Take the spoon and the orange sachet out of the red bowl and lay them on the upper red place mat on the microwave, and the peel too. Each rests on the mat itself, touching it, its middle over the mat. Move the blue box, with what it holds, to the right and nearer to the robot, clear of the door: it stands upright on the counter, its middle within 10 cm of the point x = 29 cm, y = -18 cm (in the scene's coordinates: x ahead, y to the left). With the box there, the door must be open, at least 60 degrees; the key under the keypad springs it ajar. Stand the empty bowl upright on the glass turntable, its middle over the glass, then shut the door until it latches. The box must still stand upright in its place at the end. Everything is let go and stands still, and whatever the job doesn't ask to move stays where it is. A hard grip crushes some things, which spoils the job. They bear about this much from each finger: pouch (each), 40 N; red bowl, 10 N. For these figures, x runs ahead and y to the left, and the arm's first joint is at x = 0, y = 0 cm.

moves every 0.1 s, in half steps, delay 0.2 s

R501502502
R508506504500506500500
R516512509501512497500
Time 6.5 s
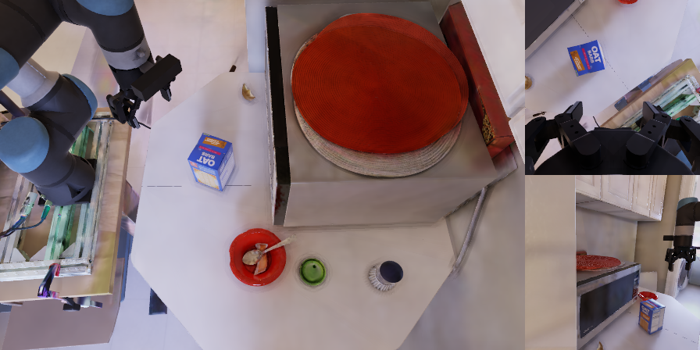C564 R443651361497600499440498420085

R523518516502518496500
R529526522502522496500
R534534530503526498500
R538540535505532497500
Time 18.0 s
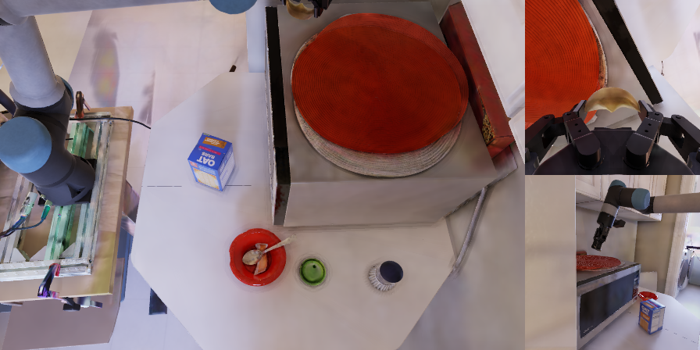C564 R525629419517594529414500551072

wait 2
R532526493
R600586477
R657644458
R644640457
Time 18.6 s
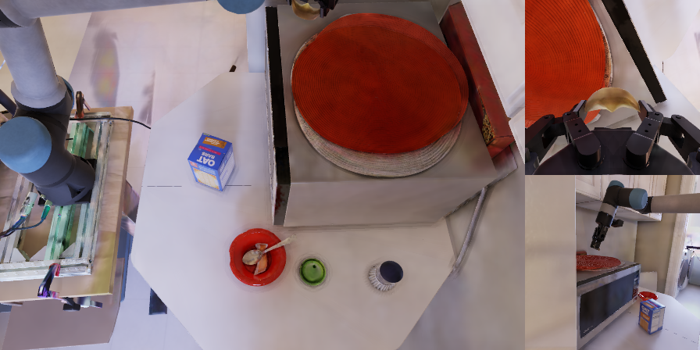C564 R530631417517594529414499550072

R577576475
R522520493
hold
hold
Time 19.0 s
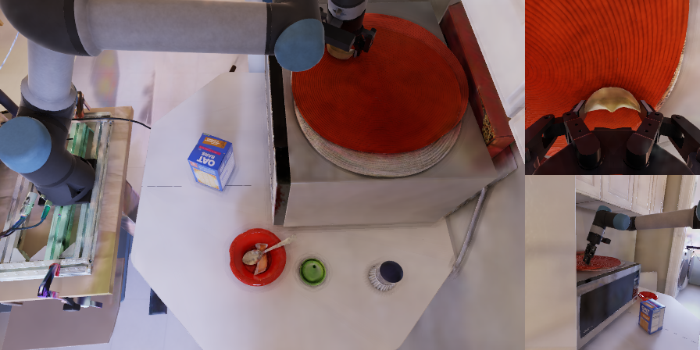C564 R550651411516594529414499551072

hold
R500498500501500497514
R500498500501500497513
R500496500500500500513
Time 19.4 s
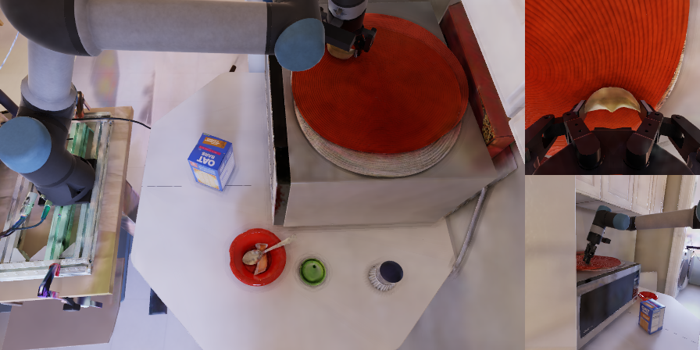C564 R550651411517594529414499551072

R500494500500500500509
R500476500
R500462500
R500444500497504502500
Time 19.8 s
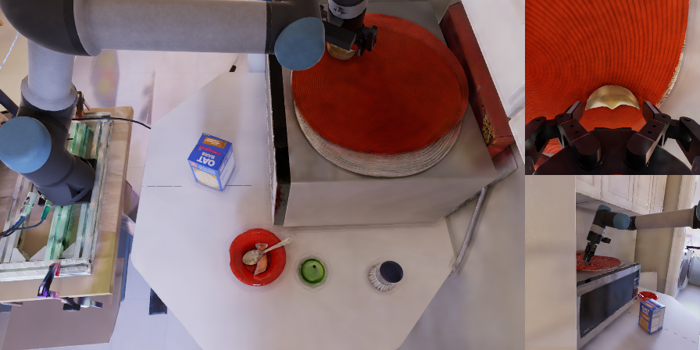C564 R550651411517594530414500551085

R500440500494508506500
R500460500496508505500
R498484501
hold
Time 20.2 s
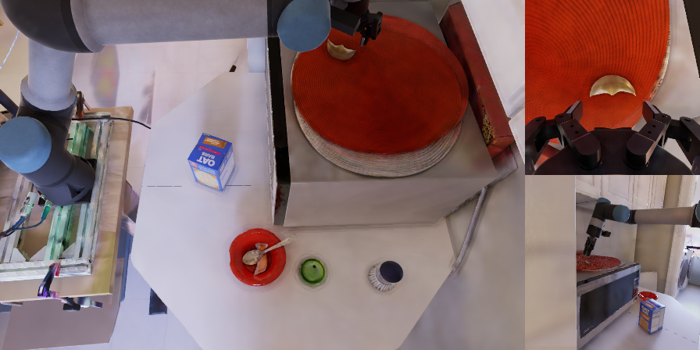C564 R550643411516595528415499552085

hold
hold
R491500497498502501500
R465502480496506505500
R429506458492514510500
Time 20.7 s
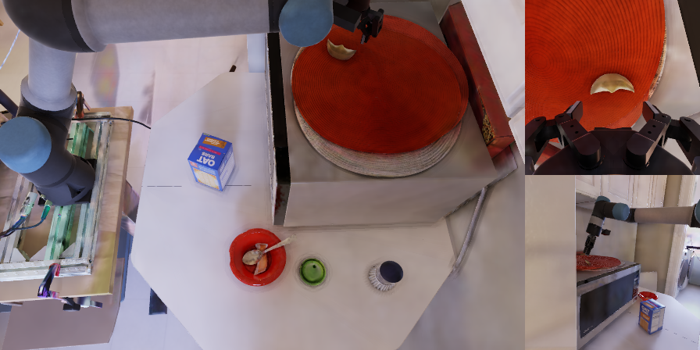C564 R550641411516595527416498554085

R390510436488520515500
R357518422485526517500
R331526415483528518500
R317536415482530519500
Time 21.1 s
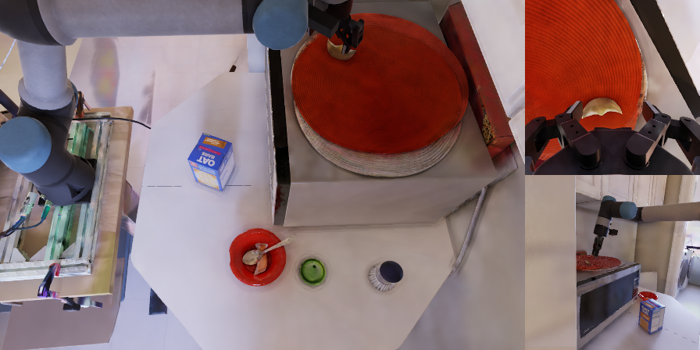C564 R536643403511597521421496561085

R313542420482528519500
R320546427482528519500
R338548440484524515500
R372542455487518513500
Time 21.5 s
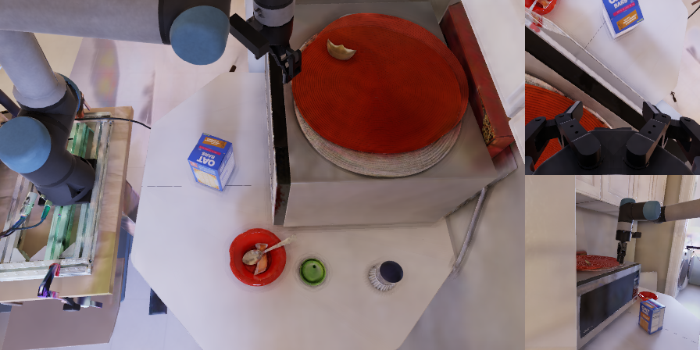C564 R504649388501600508434495575085

R417528473493510507500
R463512488498504504500
R488502496
R499500498
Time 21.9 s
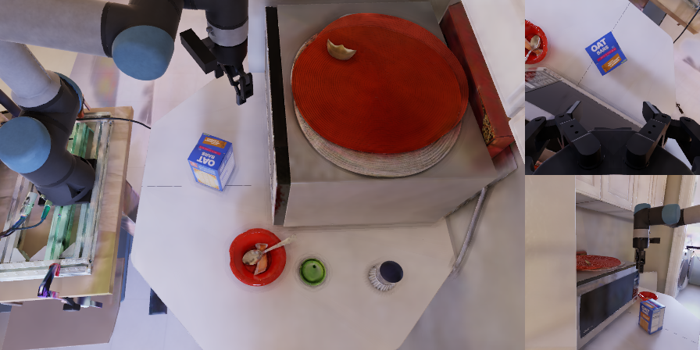C564 R483656381495600501442496582085

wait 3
R507550488494508506500
R510660465485524517500
R500754445477538527500
R483736449478536524500
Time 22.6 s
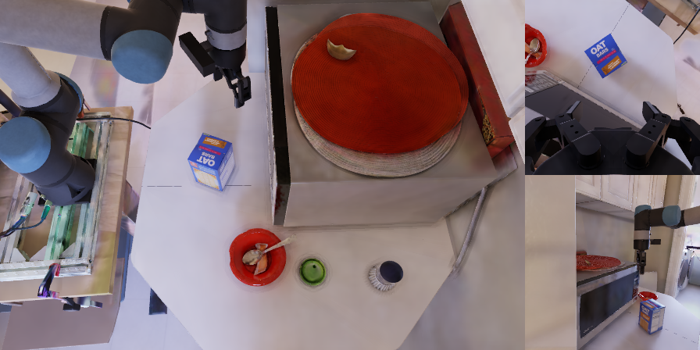C564 R483661380492600500445496584085

R482626473487520513500
R493536493496506505500
hold
hold
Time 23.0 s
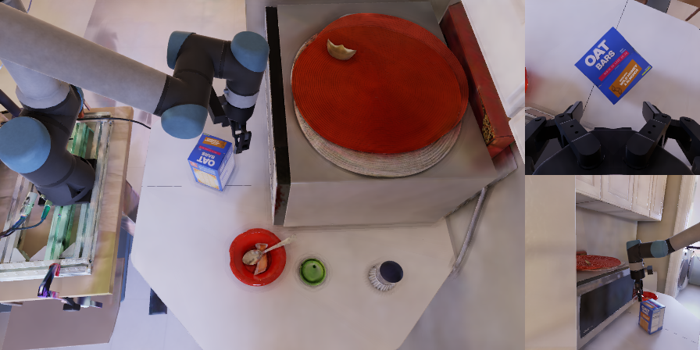C564 R481695372480598491461500592085

hold
hold
R500514500500500500476
R500524500500500500476
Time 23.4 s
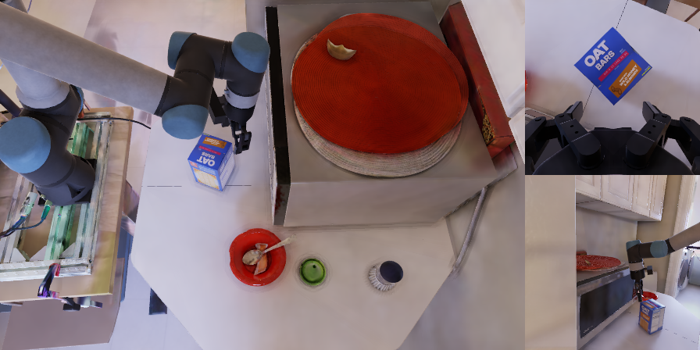C564 R481695372479597491461500592085

R500534500500500500477
R500534500500500500492
R499528498
R494526499
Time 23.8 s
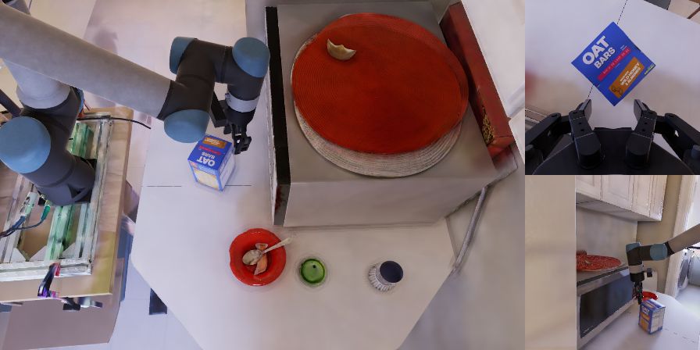C564 R481699372479597491461500592061

R491528497500498500500
R488534496
R488536496500496500500
R489536498498496501500
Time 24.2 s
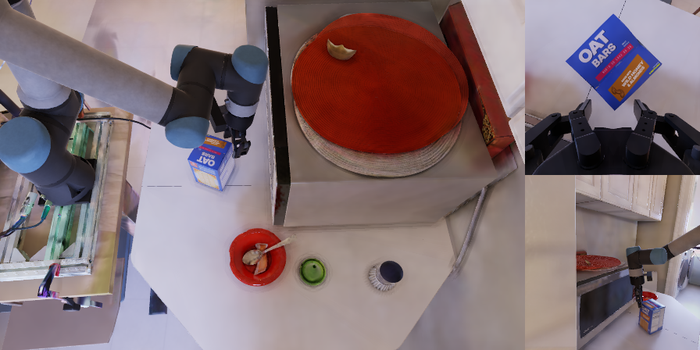C564 R481703372480598491461500592061

R488534496499494503500
R492524498
R482512498501484502500
R473506499500474500500
